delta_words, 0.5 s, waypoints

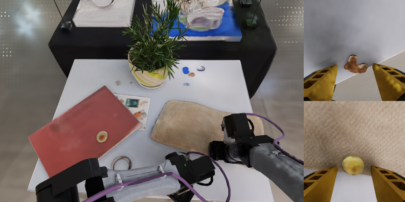R 232 709 198, 2 97 22, 99 1 -10, 67. L 40 716 84, -1 100 -1, 78 0 -63, 76. Camera 728, -3 86 51, 100 4 0

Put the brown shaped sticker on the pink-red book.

R right 1 up 2 away 3 tipaway 0 close 30 L left 3 down 3 ccw 1 close 29
